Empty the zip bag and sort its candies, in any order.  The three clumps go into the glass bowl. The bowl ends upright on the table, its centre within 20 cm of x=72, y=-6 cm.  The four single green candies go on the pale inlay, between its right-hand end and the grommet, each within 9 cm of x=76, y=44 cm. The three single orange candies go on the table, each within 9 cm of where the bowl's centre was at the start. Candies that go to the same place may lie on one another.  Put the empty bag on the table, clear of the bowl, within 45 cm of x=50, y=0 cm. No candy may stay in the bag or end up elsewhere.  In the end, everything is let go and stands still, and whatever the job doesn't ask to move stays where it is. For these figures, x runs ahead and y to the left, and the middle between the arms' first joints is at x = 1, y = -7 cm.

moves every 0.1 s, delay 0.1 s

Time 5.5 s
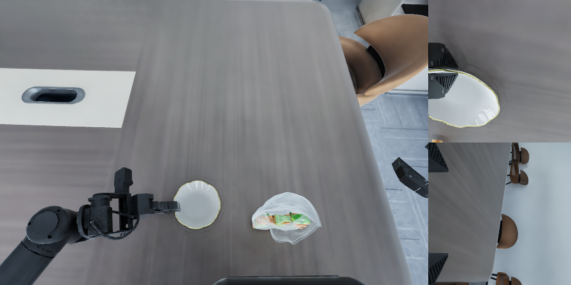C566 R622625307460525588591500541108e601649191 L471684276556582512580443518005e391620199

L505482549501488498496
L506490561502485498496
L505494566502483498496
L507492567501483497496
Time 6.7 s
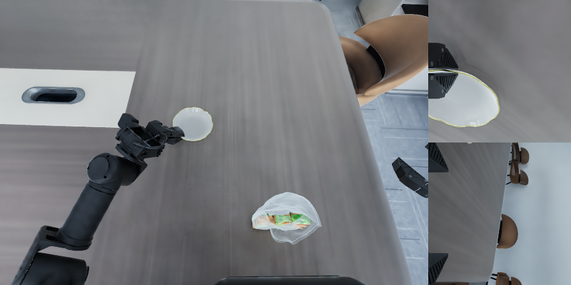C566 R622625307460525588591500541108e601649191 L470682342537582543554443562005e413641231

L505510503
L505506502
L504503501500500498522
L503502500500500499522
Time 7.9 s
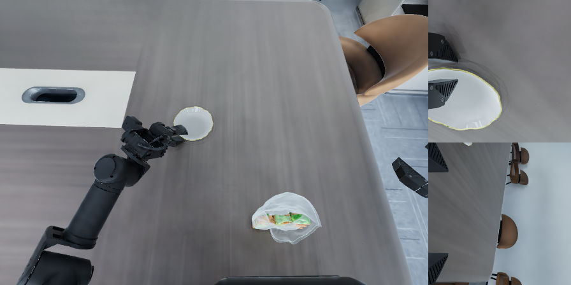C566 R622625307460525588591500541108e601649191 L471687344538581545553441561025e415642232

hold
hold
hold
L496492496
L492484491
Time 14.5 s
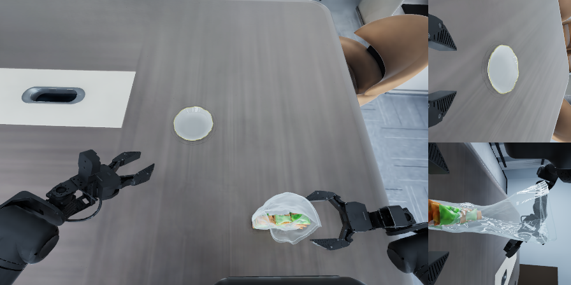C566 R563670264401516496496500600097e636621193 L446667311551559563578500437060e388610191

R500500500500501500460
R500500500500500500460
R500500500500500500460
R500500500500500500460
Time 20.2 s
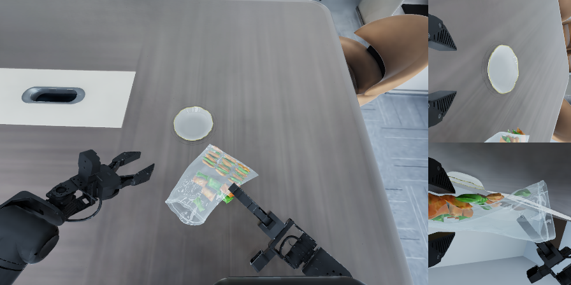C566 R513662289429495570484404478058e608640177 L446667311551559563578500437060e388610191

R508499509501500498490
R511498513502500498490
R511498514
R513499517502500498490
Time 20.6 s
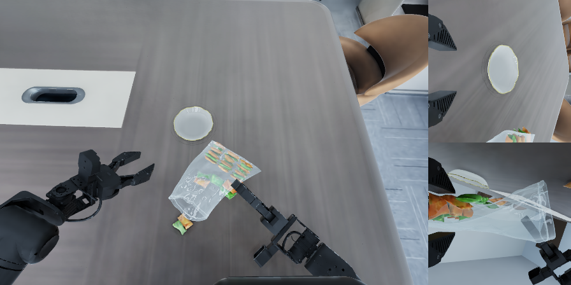C566 R516661293429495570482405475058e609641180 L446667311551559563578500437060e388610191

R516499520502500498490
R517498521502500498490
R517498521
R517498521502500498490
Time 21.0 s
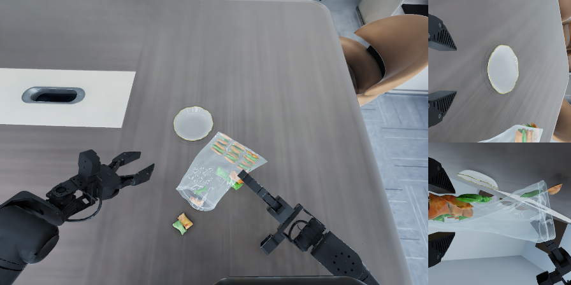C566 R522660300429495570481406473058e612641185 L446667311551559563578500437060e388610191

R517498522502500498490
R517498522502500498490
R517498521
R517498521502500498490
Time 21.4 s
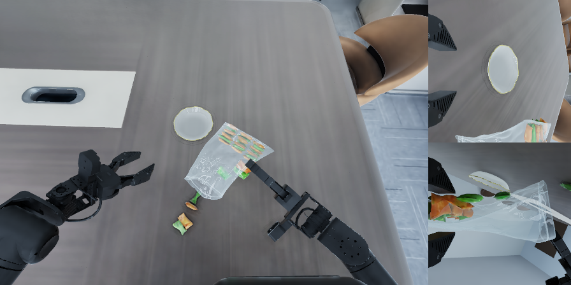C566 R528659308429494570479407470058e615642192 L446667311551559563578500437060e388610191

R517498522502500498490
R517498522502500498490
R517498522
R518498522502501498490
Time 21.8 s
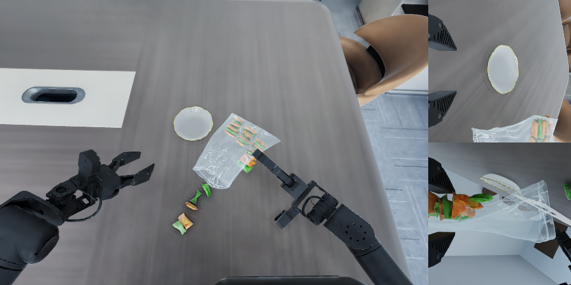C566 R533658317428494569477408468058e617642199 L446667311551559563578500437060e388610191

R518498522502501498490
R517498521502500498490
R517497522
R517496521502501498490
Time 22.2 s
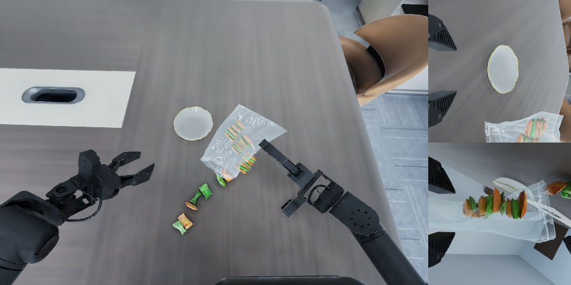C566 R540657325428493569475410465058e619641205 L446667311551559563578500437060e388610191

R516495520503501497490
R515496519503500497490
R515496519503500497490
R515497519503500497490
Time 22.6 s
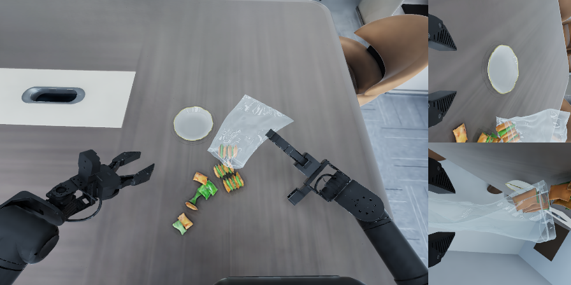C566 R545655333428492569473412461058e620640212 L446667311551559563578500437060e388610191

R515497518503500497490
R513495515503500497490
R510493511502500497490
R508492509502501497490
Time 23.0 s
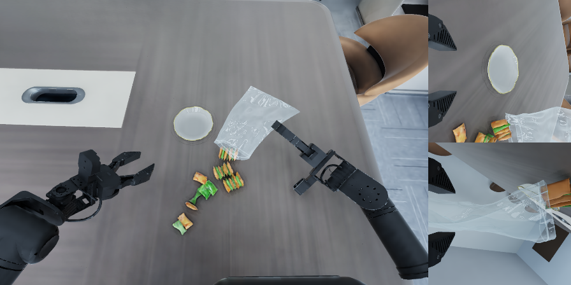C566 R550652339428491568470415457058e621639217 L446667311551559563578500437060e388610191

R509491510502501497490
R506495506
R504499503
R502503501
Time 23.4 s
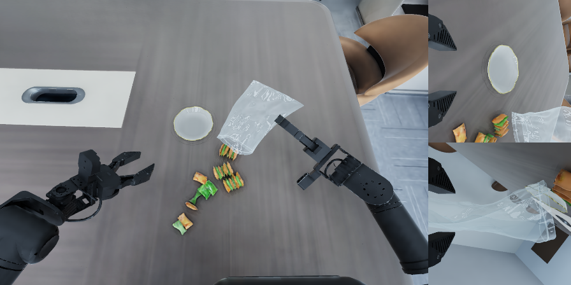C566 R552649342428491568468417455058e623638219 L446667311551559563578500437060e388610191

R502503501
R502503501
R501502500
hold
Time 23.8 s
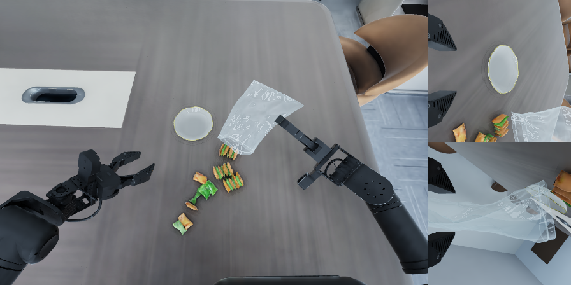C566 R552649342428491569467417455058e623638219 L446667311551559563578500437060e388610191

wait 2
R501502501493500505490
R502504501486500511490
R505505503478500517490
R506506504471500522490
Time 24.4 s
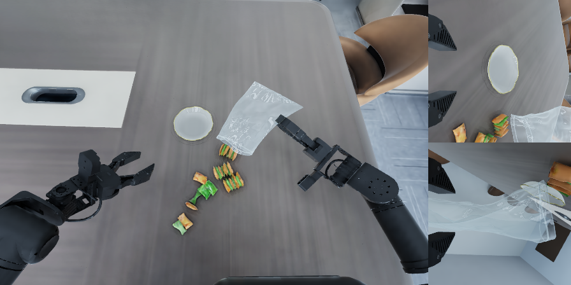C566 R552651342428495569477408469058e623638220 L446667311551559563578500437060e388610191

R507506504469500524490
R507506504469501524490
R506507504469501524490
R504508503469500524490
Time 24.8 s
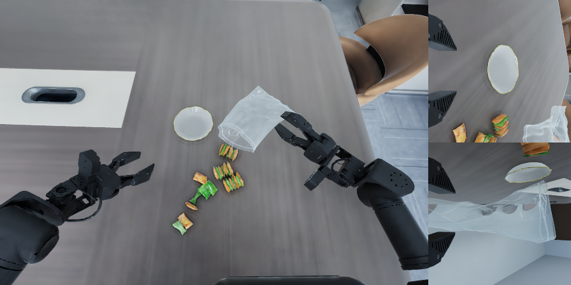C566 R555654344429503570510402515058e621638221 L446667311551559563578500437060e388610191

R504509503469500524490
R504509503469500524490
R504510502469500524490
R503509502468500524490
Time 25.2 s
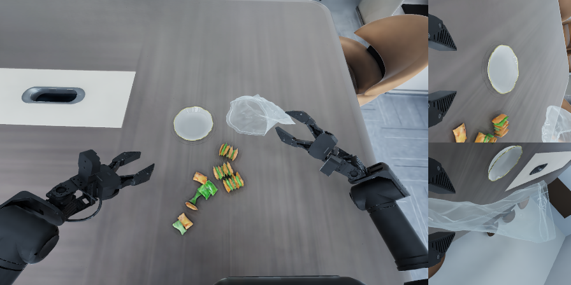C566 R558657345427511567541429557058e620639221 L446667311551559563578500437060e388610191

R502508501468500524490
R503507501469500523490
R504508502473500521490
R504508502476500518490
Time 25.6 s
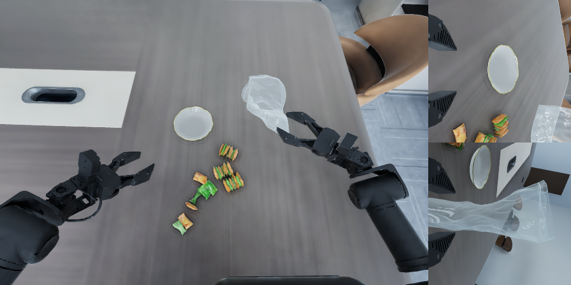C566 R559661346422515561557479579058e621639220 L446667311551559563578500437060e388610191

R502513502487500510490
R501517502497500503490
R499518501
R499514500
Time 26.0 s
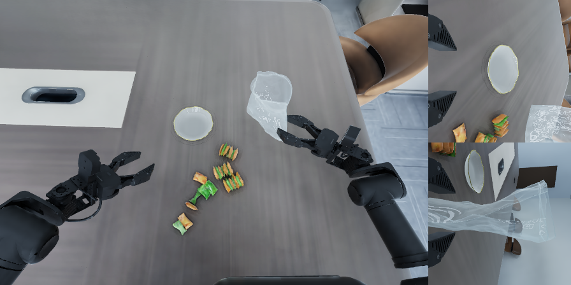C566 R560667346420515558559500581058e619640222 L446667311551559563578500437060e388610191

R499506501500500500540
R499502501500500500540
R499499501500500500540
R499500500500500500530
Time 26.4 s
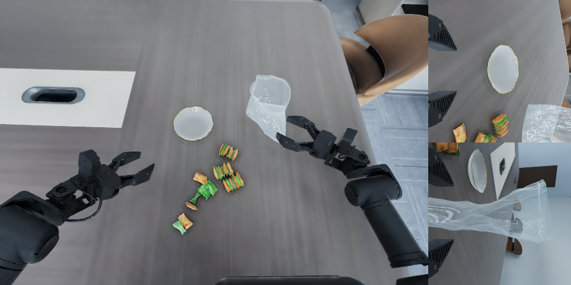C566 R560669346420515558559500581085e618641223 L446667311551559563578500437060e388610191

R499500500500500500516
R499500500500500500507
hold
hold
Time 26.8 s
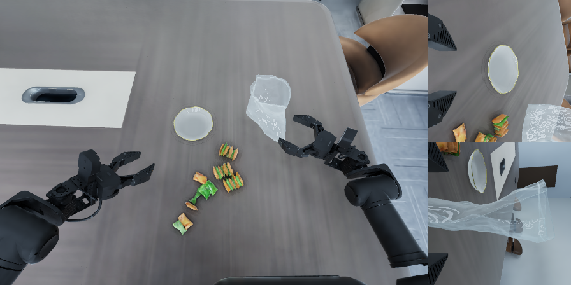C566 R560669346420515558559500581108e618641222 L446667311551559563578500437060e388610191

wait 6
R509499493 L510500501500499500500
R518498486 L521501501499497501500
R532496478 L540501499498496501508
R538495473 L552501499498496501508
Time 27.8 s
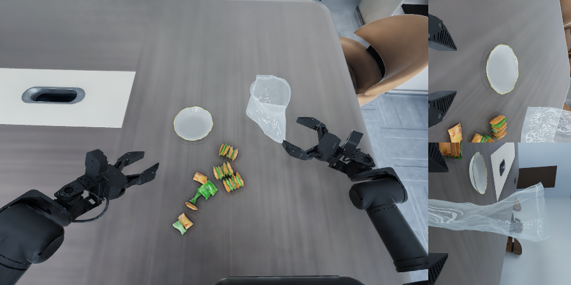C566 R564668342420515558559500581108e620639219 L451667311547560565581500441061e387610194

R535497475 L553502497498497501510
R527498480 L546502497499497501506e501508530
R515499489 L544501498499497501508e510526525
R506499497 L546500499498497500506
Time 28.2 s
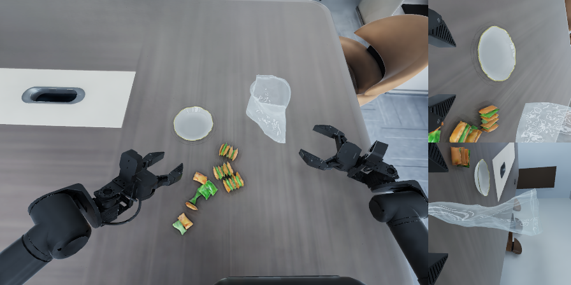C566 R576667334420515558559500581108e626635212 L469669311541563567585501448071e387613205

L556498501499496500510
L565498501499494500508
L570497499499495500512
L566498500499495500508
